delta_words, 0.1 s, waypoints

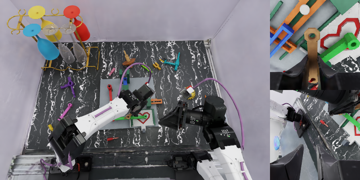R 123 605 106, -93 27 24, 36 77 53, 25. L 7 773 186, 17 97 20, 75 1 -66, 14. Camera 839, 1 93 37, 100 -1 0

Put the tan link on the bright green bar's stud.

R down 1 away 1 tipaway 0 close 1 L right 2 down 7 away 1 tipaway 0 close 14
